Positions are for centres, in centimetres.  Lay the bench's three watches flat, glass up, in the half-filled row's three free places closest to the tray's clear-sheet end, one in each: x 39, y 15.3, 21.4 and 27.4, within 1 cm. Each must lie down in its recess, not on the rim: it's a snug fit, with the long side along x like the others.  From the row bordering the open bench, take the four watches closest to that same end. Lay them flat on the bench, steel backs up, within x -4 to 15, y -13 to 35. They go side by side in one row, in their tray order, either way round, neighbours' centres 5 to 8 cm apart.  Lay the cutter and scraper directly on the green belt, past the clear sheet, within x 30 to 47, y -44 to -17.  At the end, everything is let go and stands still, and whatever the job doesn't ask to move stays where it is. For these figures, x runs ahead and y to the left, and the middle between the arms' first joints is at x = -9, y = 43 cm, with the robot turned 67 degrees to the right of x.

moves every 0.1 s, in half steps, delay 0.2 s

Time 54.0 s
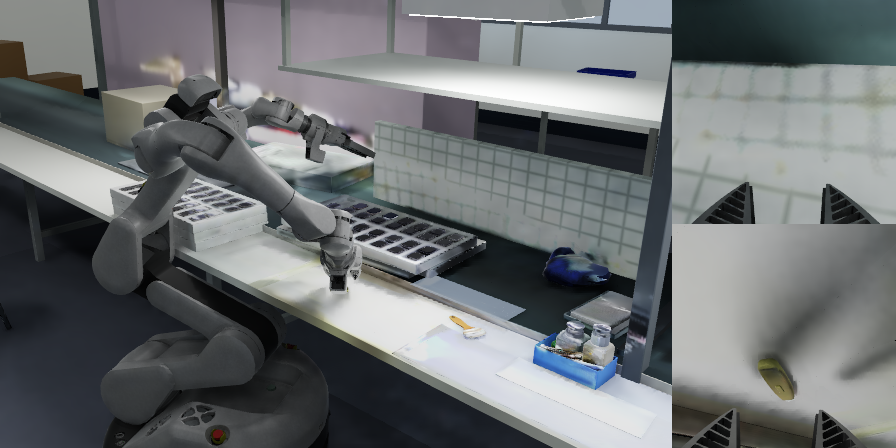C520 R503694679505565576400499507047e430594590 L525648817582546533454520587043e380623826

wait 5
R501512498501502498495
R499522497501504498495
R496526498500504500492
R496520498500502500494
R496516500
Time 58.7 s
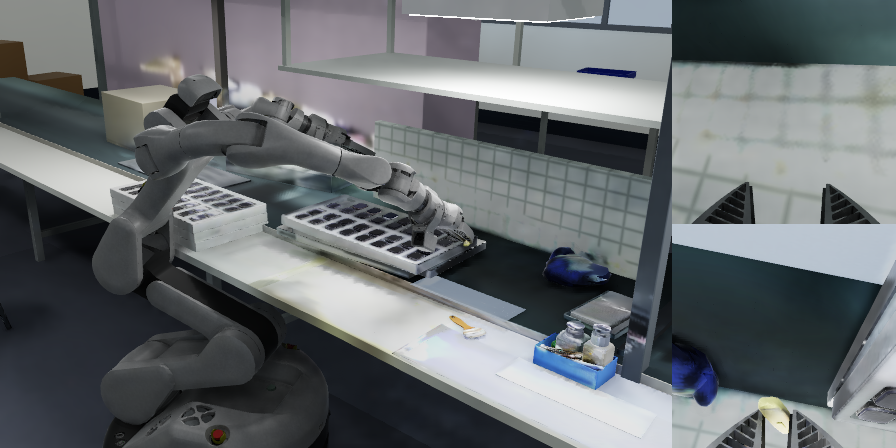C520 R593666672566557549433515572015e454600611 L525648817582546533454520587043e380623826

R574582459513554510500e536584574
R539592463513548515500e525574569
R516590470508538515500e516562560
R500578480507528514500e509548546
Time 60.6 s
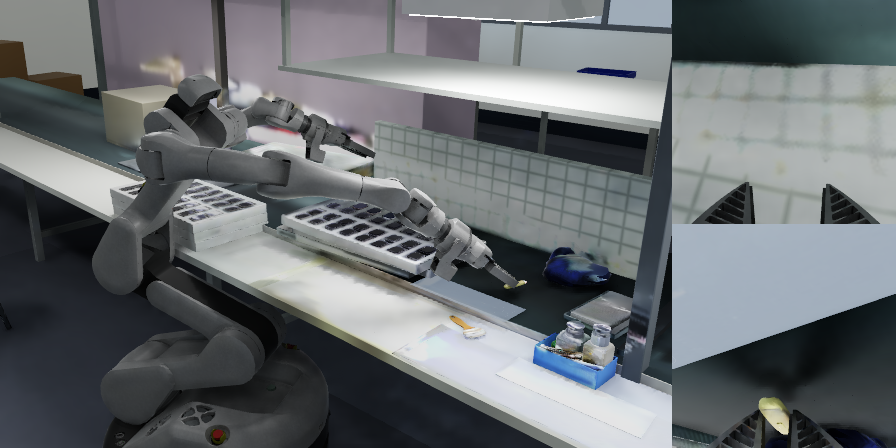C520 R611690659577561517480499598014e464623632 L525648817582546533454520587043e380623826

R499516497
R500512496
R499508497497500501517
R499506497497500501517
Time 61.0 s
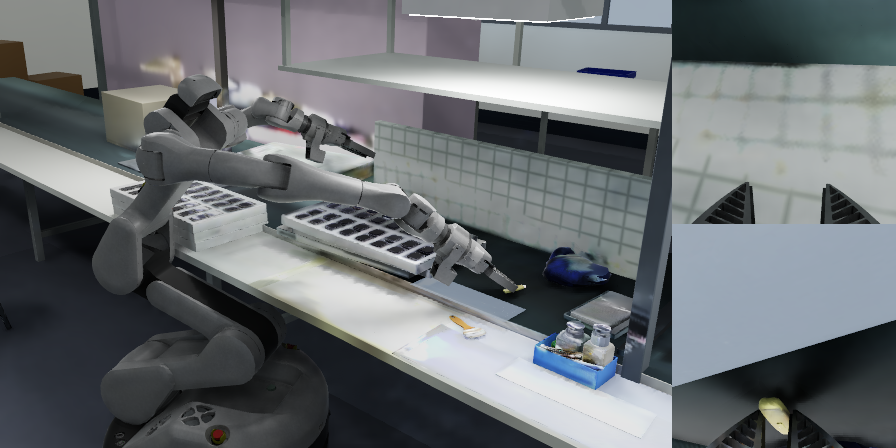C520 R611693659577561517480498598014e464625634 L525648817582546533454520587043e380623826

R497504497497500501511
R497506497
R498504495
R498504495
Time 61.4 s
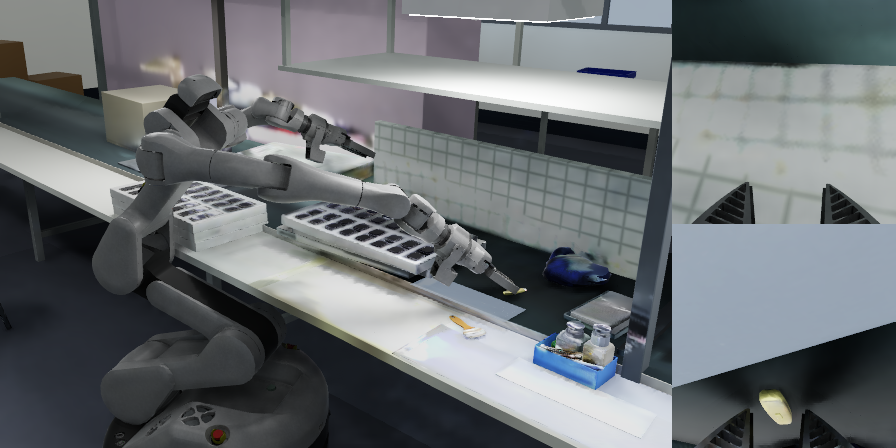C520 R612693660577561517480499598030e464625634 L525648817582546533454520587043e380623826

R497504497
R499472497500498500505
R499440497500500500505
R504448495
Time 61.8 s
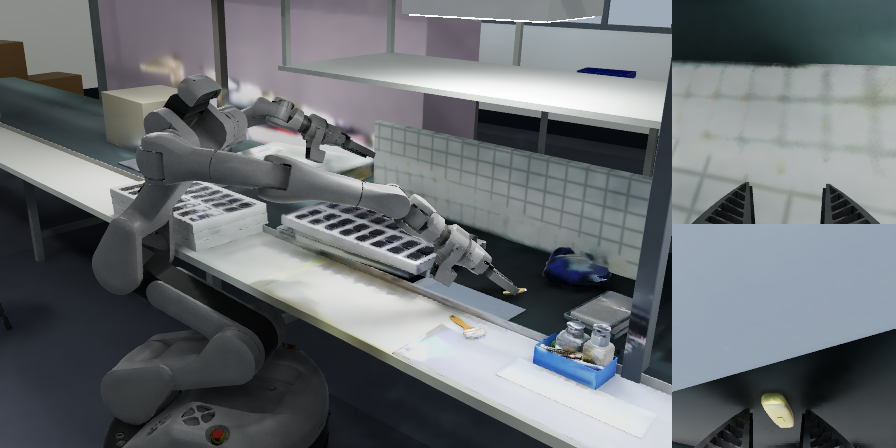C520 R611691659576562517479500598033e464623633 L525648817582546533454520587043e380623826

R504474500
R502494501
R502494501
R501494503
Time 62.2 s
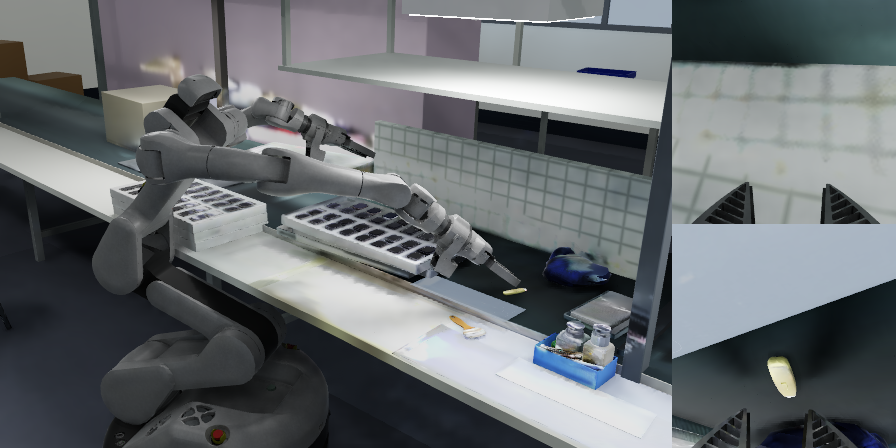C520 R611687659577562516480500598034e464620632 L525648817582546533454520587043e380623826

R500494504
R501496503
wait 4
R502498496e501498498
R505494489501506498500e500498500
R510488478501516498500e501496503
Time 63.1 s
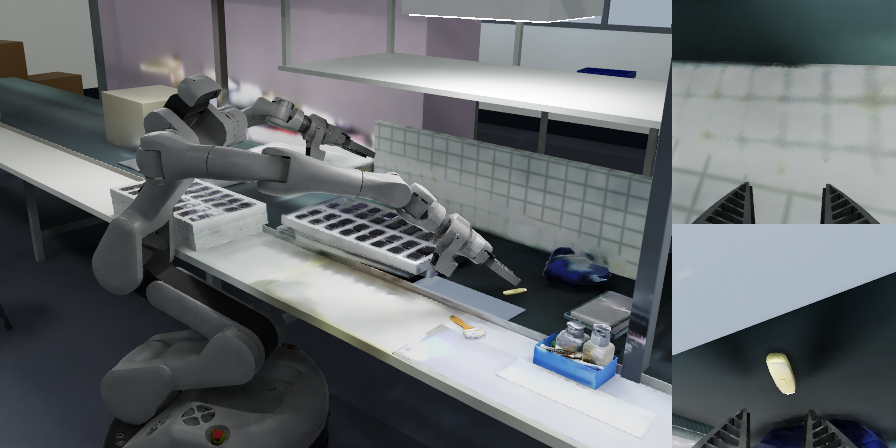C520 R611686658577562516481499598034e464620632 L525648817582546533454520587043e380623826

R511492467504524500500e502494505
R509490458504528500500e503492508
R507486446504534500500e504490511
R496492441507540503500e505490513
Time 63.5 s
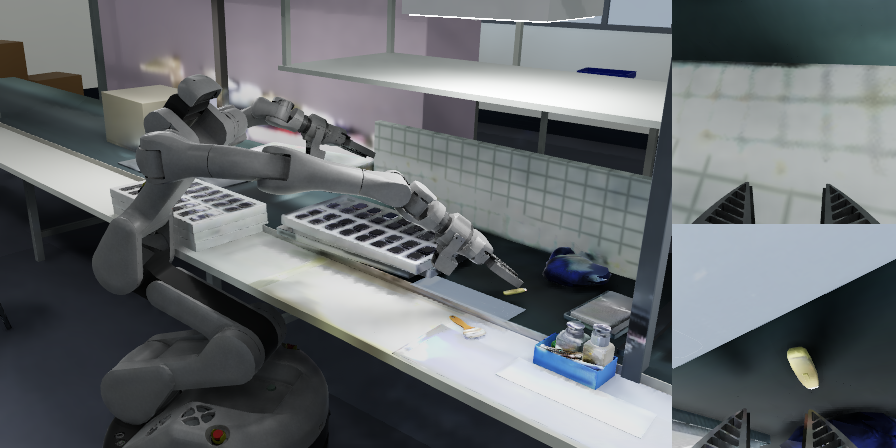C520 R613685652578562505496496600034e465619633 L525648817582546533454520587043e380623826

R485494438506542507500e506488516
R473500435507544510500e506488516
R459504437506546511500e504486515
R446510444505544513500e505486513
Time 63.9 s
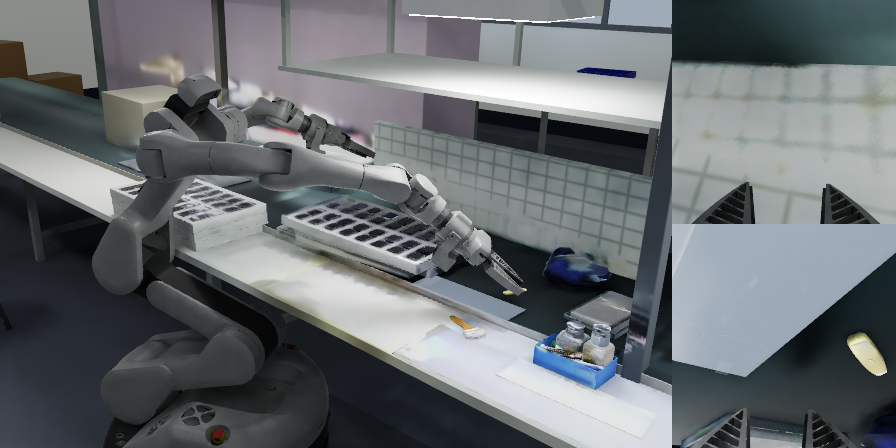C520 R608686637571568482532491594034e465617635 L525648817582546533454520587043e380623826

R434514452505542518500e505486513
R425516463506540520500e505488518
R425510476507536519500e504488515
R424512483505532518500e502490510
